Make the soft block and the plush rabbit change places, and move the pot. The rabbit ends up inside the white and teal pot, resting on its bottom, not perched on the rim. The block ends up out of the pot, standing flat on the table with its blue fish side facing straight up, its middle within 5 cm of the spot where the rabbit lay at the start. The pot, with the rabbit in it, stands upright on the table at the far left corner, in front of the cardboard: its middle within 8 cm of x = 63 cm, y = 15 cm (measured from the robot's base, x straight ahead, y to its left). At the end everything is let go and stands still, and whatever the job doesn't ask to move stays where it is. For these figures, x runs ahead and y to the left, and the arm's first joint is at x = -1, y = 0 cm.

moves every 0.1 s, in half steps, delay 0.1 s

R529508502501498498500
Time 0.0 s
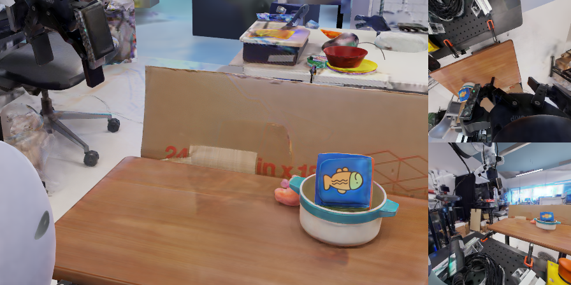C525 R455554414504598521421490561089e442449287

R558516502502494494500
R577522505504492493500
R545514504503496497500
R539510503501496496500
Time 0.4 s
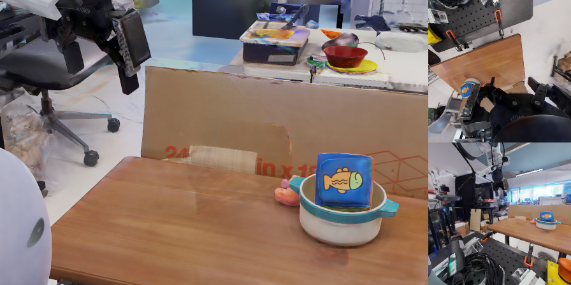C525 R466557415507597523419492558089e444448289

R553510503502494494500
R576518505502492492500
R546516505502494494500
R538512505502496494500
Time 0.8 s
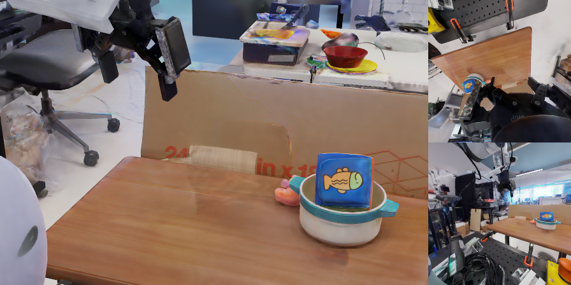C525 R477560415509597524416494554089e446448292

R553510505504494495500
R576520503504494495500
R547516503
R538510505502496494500
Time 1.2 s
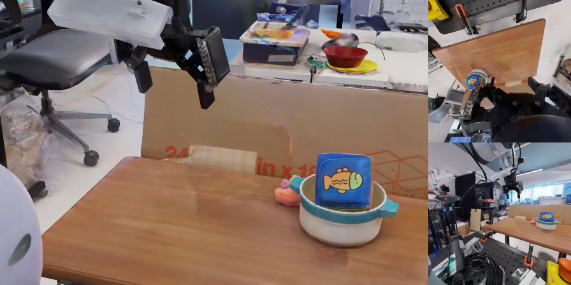C525 R488563416512596526414496551089e449447296

R553510505502494492500
R576520503502492492500
R546516505501494496500
R540508507501496496500
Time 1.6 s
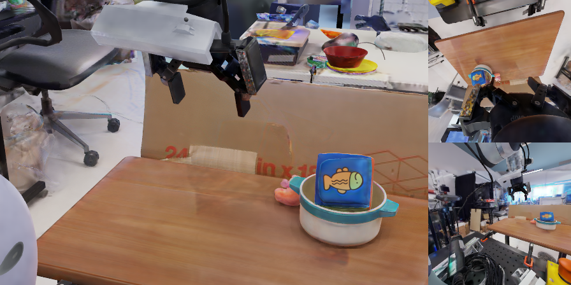C525 R499566416515595528412500547089e452447301

R551510504502494494500
R576520503502494492500
R548516505503496497500
R540510507503496497500
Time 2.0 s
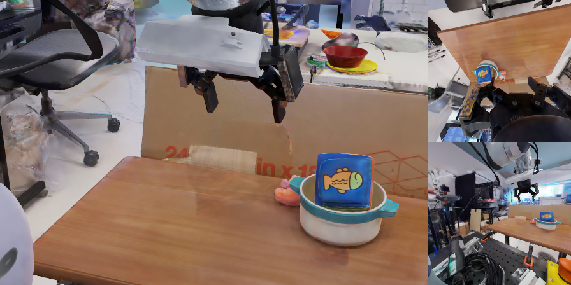C525 R510569417517594530410502544089e457448306

R551510504502494494500
R574520502502492492500
R546514505501494496500
R540510507503496497500
